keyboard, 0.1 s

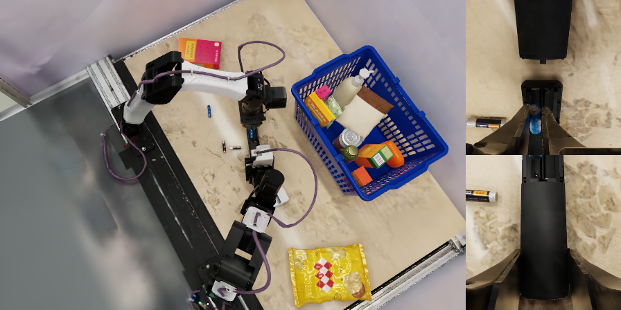R 73 1165 270, -10 48 87, 99 0 12, 38. L 53 1141 389, -2 100 10, 99 1 12, 9. Camera 1184, -1 97 24, 100 1 0

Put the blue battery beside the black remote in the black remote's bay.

R> x38 L> f3 x9
